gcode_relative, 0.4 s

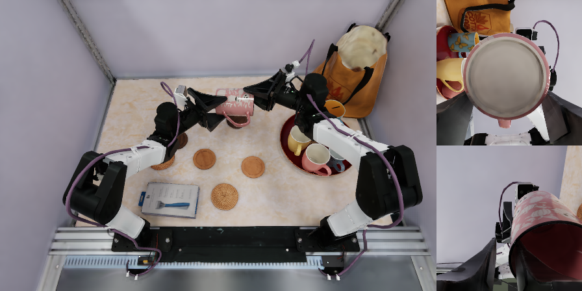R 386 -49 307, 50 87 1, 0 1 -100, 23. L 371 29 252, 64 -77 1, -1 1 100, 82. Camera -107 17 855, 49 4 -87, 1 -100 -4

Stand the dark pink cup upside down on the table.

T1 G91 G1 X-0.2 Y-1.2 Z-0.7 A0.0 B0.0 C0.0 S21.9
T2 G91 G1 X0.2 Y-0.3 Z0.0 A0.0 B0.0 C0.0 S41.0
